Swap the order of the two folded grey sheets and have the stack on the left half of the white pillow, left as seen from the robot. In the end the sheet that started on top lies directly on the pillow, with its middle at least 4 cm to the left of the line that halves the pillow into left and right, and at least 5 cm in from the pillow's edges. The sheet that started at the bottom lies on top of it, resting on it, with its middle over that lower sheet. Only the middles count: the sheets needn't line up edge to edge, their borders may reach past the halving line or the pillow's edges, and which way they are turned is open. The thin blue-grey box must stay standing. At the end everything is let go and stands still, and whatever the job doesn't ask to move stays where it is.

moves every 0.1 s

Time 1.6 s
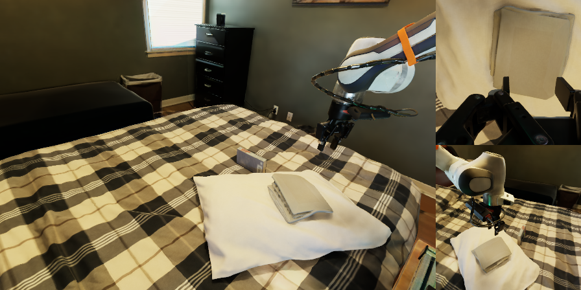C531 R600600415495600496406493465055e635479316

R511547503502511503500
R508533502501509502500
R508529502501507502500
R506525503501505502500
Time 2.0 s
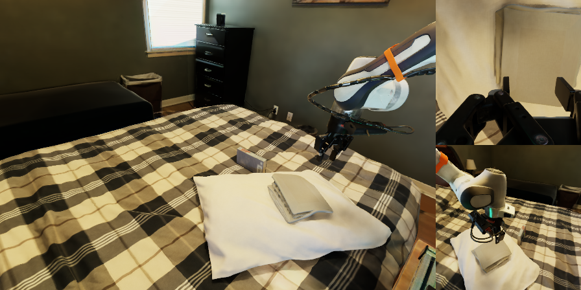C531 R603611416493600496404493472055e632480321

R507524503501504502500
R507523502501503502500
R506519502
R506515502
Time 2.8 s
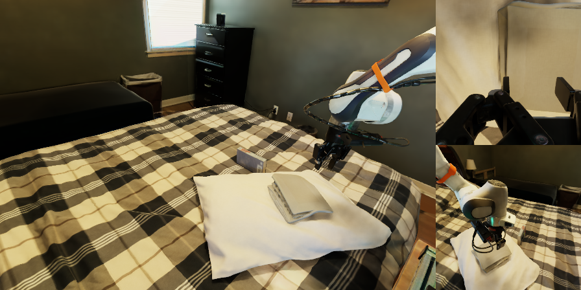C531 R604620417493600497403492475055e629482327

R506511501
R505508501
R504505500
R503502500
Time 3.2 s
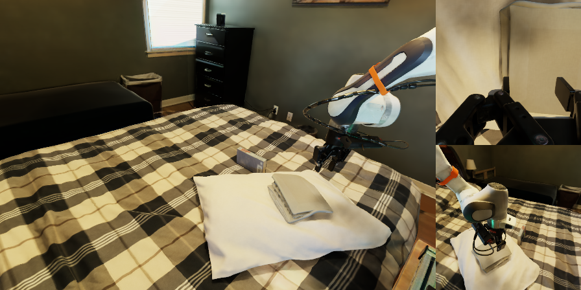C531 R605622417493600496403492475055e628483329

R503501500
R503500500
R503500500
R503500500
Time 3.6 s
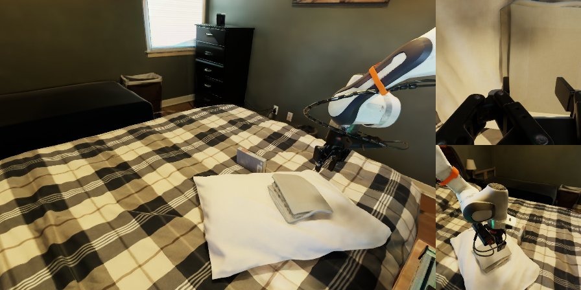C531 R605622417492600497404491475055e628483329

R502500499
hold
hold
R499499499
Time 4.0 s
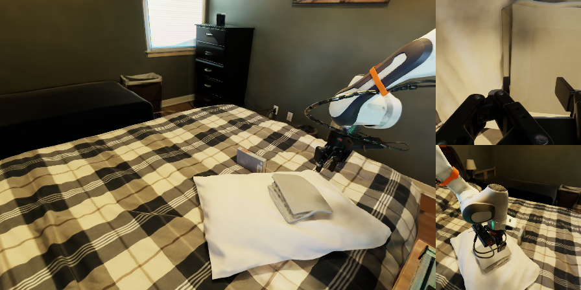C531 R606623417492600498404491475055e628483329

R499498499
R499498499
R498507501
R497515503
R496529505
R495543508
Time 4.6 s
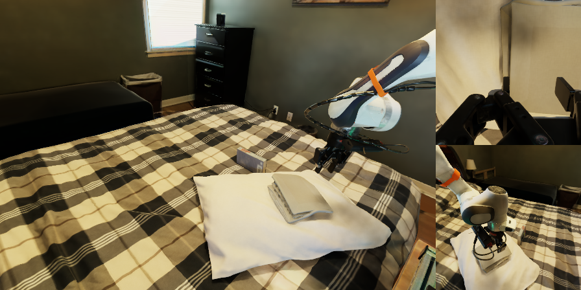C531 R606625417490599498404490475055e627484331

R495543508
R496547509
R497544510
R497540512
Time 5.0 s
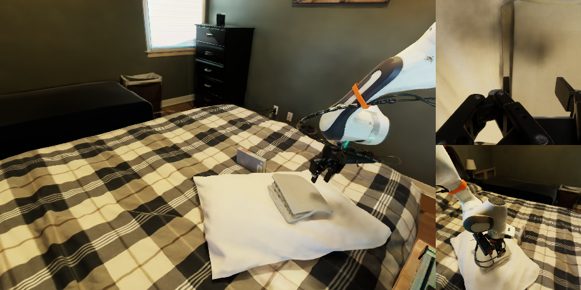C531 R605637417491600498404491475055e623488338

R497530511
R496526511
R496523510
R495522509
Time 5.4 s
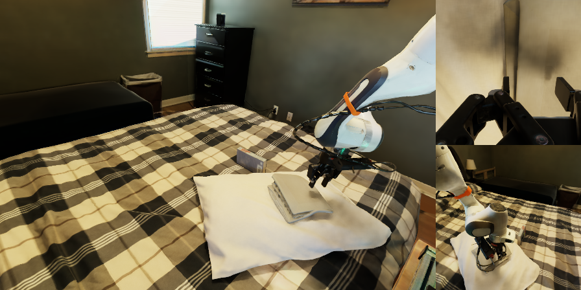C531 R605643418491600498404491475055e620491344

R496521508
R496519507
R496518507
R495517507
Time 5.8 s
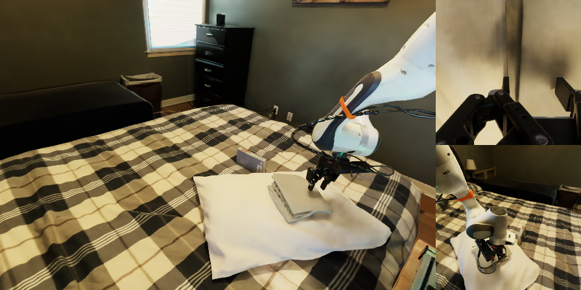C531 R606647418492600498404491475055e619493346

R495517507
R495516507
R496513507
R496512507
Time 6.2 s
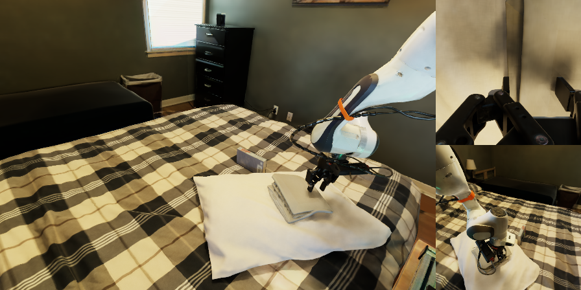C531 R605648418491600498404491475055e619494348

R496512506
R496511506
R496511506
R496511506
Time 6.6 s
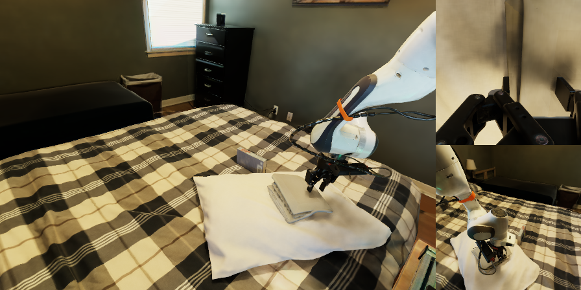C531 R605649419491600498404491475055e619495349

R496509505
R497506503
R498503502
hold
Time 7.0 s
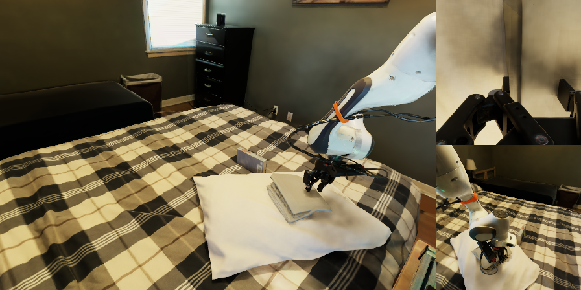C531 R604651420491600498404491475055e618496351

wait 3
R501499498
R501499498
R501499498
R501499498
R501499498
R501499498
R501499498500501499460
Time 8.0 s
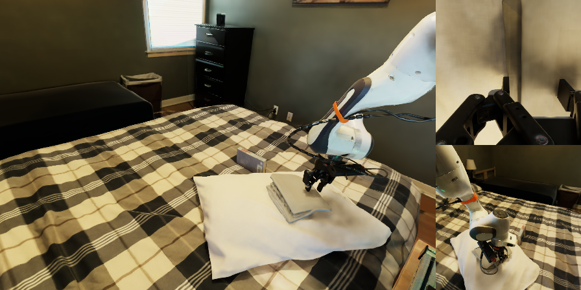C531 R604651420491600498404491475054e618496351

R500500498500501499460
R501500498500501499460
R504501498500501499460
R504501498500501499464
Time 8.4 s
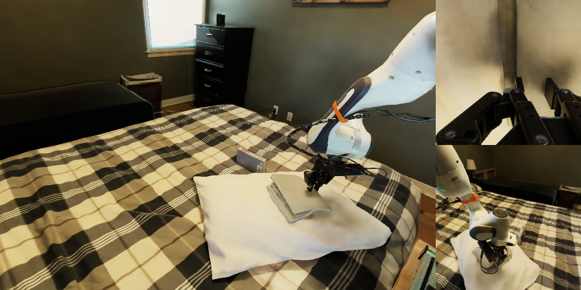C531 R604651421491600498404491474029e618496351

R503501497499501499471
R503501497499501499471
R503501497499501499471
R503501497
R503501497
R503501497
R503501497
R503501497
R503501497
R503501497
R503501497
R503501497
R502493497499501501490
R500484496
R488471494498501503490
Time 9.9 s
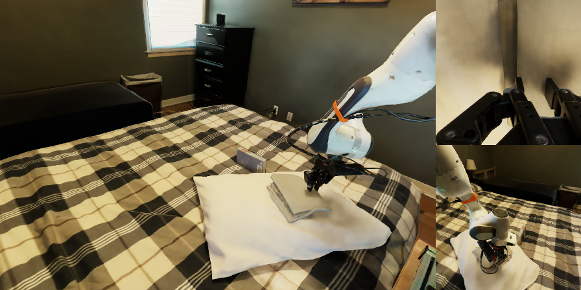C531 R603650421491600498404491474029e618496350

R476460491498501505490
R463462486497501505490
R452466483497501504490
R447473480498501502490
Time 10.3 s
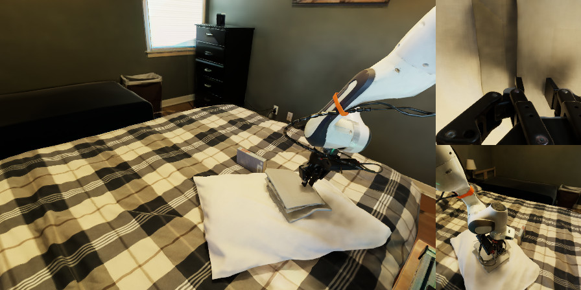C531 R594644420487599498404487474029e618493346

R460481481
R462485482
R463486484
R459486485
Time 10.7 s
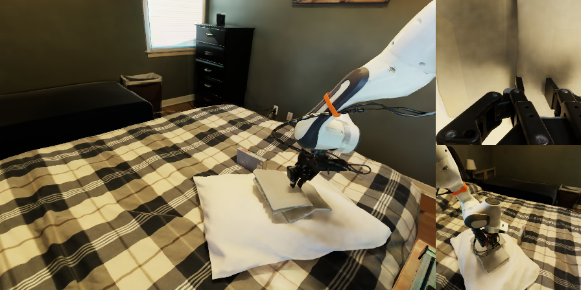C531 R582643416487599497404486474029e614493344

R467486489
R464487490
R462488491
R457489491
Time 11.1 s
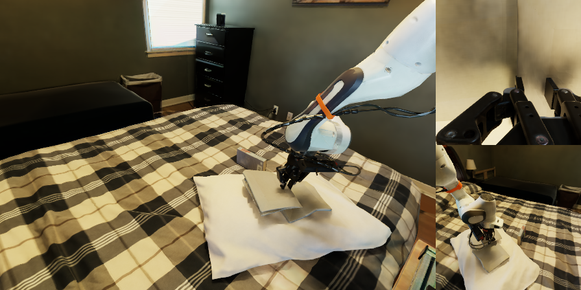C531 R571642412486599497404486475029e611493342

R465490494
R465497494
R468503495
R469506496
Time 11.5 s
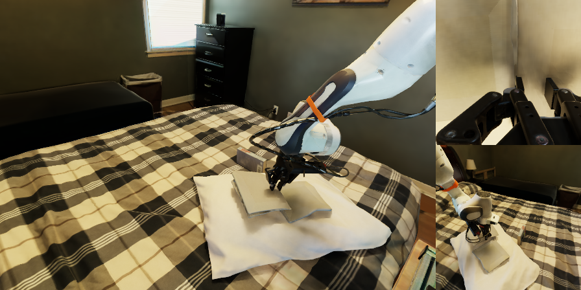C531 R560643409486599497404485475028e607494341

R477504498
R483507501
R488508503501501497490
R491509503501501497490
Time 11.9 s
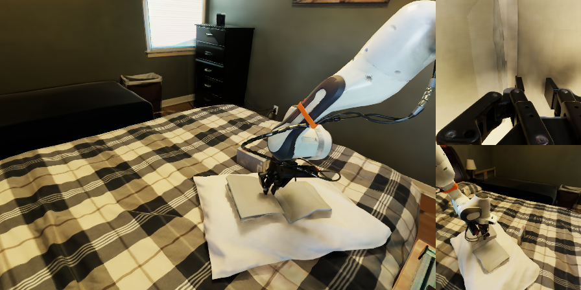C531 R555647408487599496404486475028e604497343

R492509503
R493507503
R494505504
R495503504
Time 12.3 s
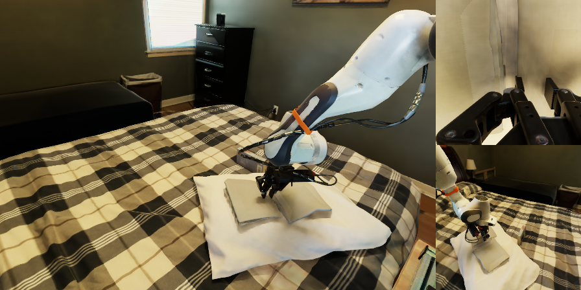C531 R554651408488599496404487475028e601500345

R495502504
R495502503
R495500503
R496497503
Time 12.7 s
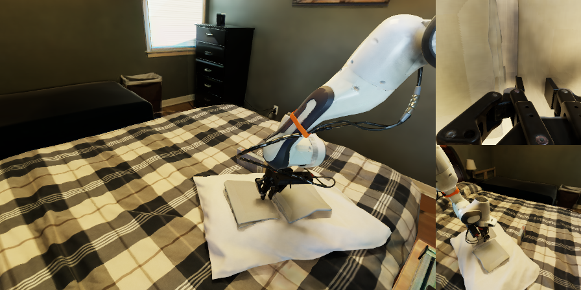C531 R554653408488599497404488474028e600501346

R496496503
R496496503
R496496503
R497496502
R497497502
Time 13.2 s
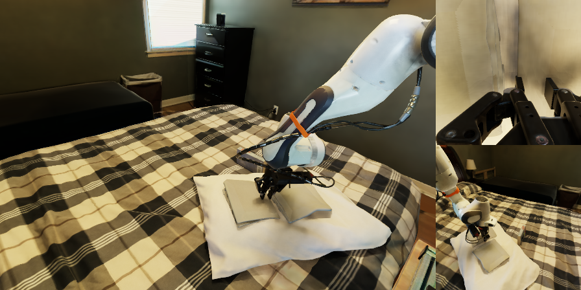C531 R553653409488599497404488475028e600501346

R498497501
R499497500
R500498499
R501498499
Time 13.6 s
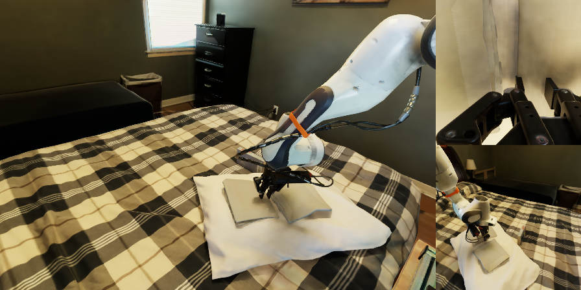C531 R553652409488599497404488475028e600501346

R502498499
R502498499
R502498499
R502498499
R502498499
R502498498
R501498498
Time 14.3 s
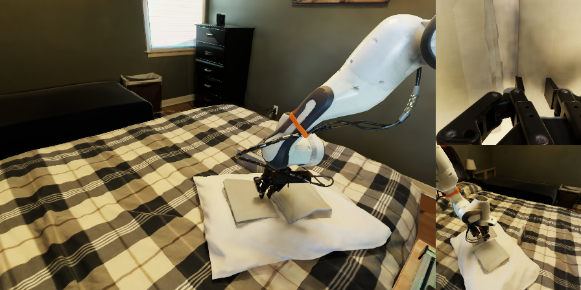C531 R553652409489599497404488475028e600501346

R500498498499500499525
R500498499500500499525
R500497499500500500525
R499498499500500500519
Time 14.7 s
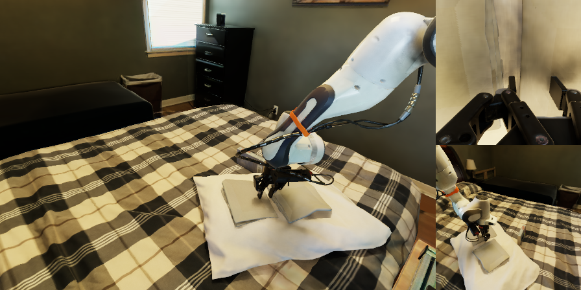C531 R553651409489599497404489475047e600500345

R500494497499500500510
R501488497
R505471499
R509454501
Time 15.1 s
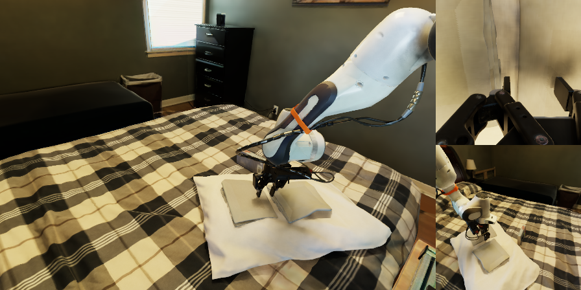C531 R553648409489599496404489475053e602498343

R525443501
R539438500500499502500
R550452498
R555466497
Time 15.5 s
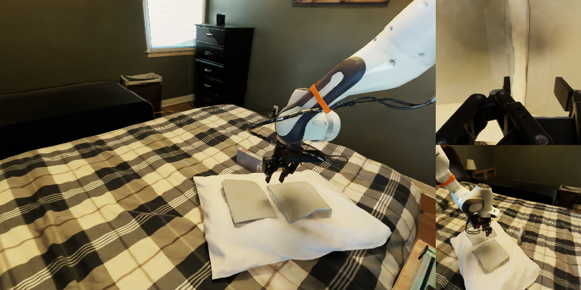C531 R561632411489599496404488477053e610490337

R557480497500497502500
R542490497501497501500
R541495498501496502500
R541496499501496502500
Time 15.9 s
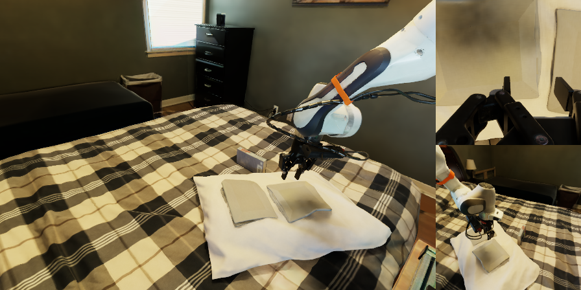C531 R574629411488599495404487476053e617486333

R546496501501496502500
R537496502501497502500
R538495502501497503500
R540495502501497503500
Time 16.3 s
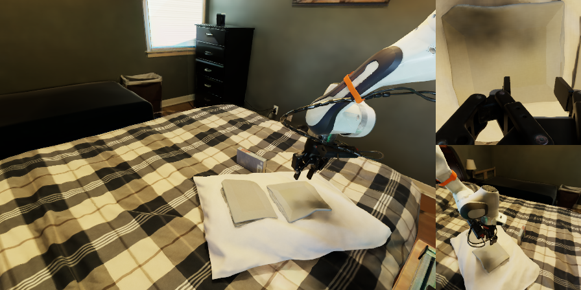C531 R586629412488599495404488475053e621485332

R545494503501497503500
R536495502501498503500
R533494502501498504500
R528495501501497504500
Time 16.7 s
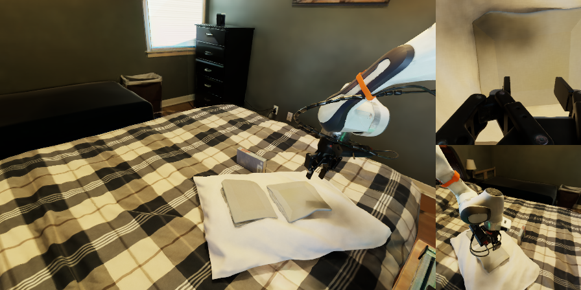C531 R598628413488599495404487475053e625484332

R526495501501497503500
R525495502501498503500
R520496502502498503500
R517496502502498503500
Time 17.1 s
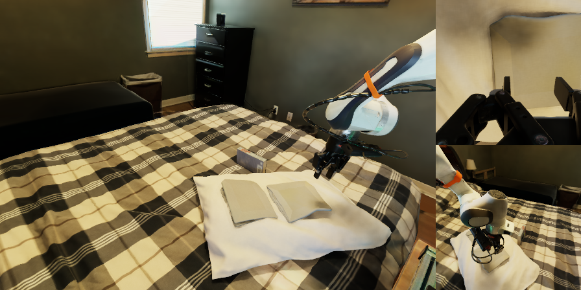C531 R605628414487599494404486475053e627484331

R514496501502498503500
R512496501502498503500
R511496501502498503500
R511496502502498503500
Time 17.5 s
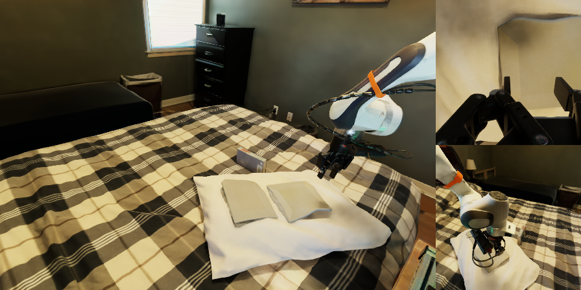C531 R608628414487599494404486474053e628483331

R512496502501498503500
R510496502501498502500
R507497502502499502500
R504497502502498502500
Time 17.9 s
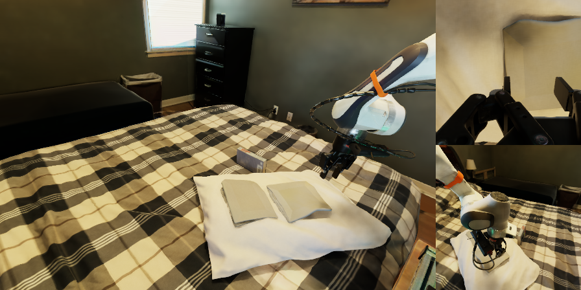C531 R610627414487599494404486474053e628483331

R503497502502498502500
R503497502502498502500
R503497502502498502500
R502497502502499502500
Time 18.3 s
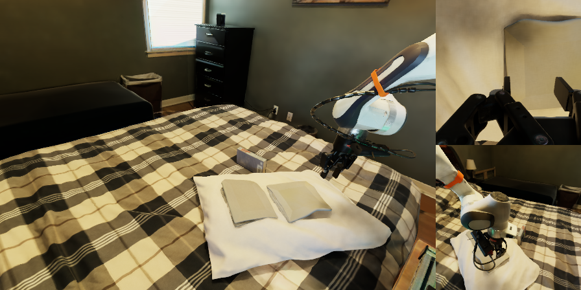C531 R610627414487599494405485473053e629483331

R501498501
hold
hold
R498501501
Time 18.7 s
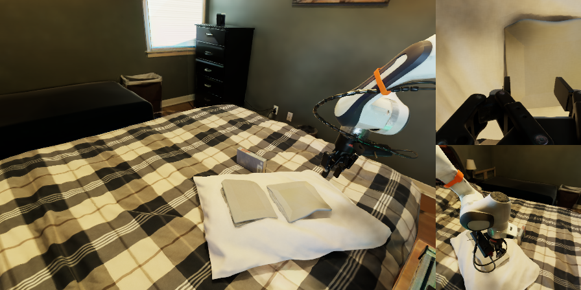C531 R611626414485599495405484473053e629483330

R499501502
R500501502
R500501502
R501501502
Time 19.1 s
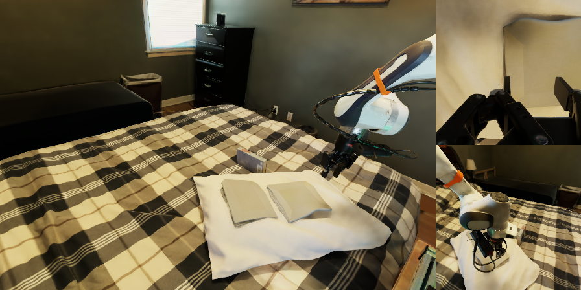C531 R610626414485599495405484472053e629483330

hold
hold
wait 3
R498509504500499500500
R497517508
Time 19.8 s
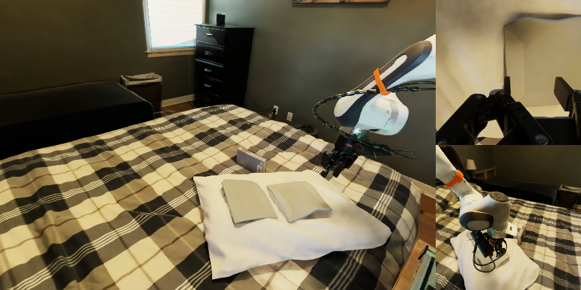C531 R610627414485599496405484473053e629483331

R495531512500497500500
R495543516499496499500
R496543518499495499500
R497546519499495499500
